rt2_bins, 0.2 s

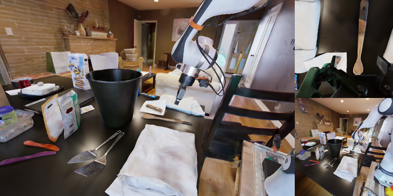R 467 -227 119, 23 9 -97, -34 94 1, 89. Camera 220 417 431, 53 -75 -41, -81 -59 4

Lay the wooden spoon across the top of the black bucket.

0 129 133 118 128 128 129 27
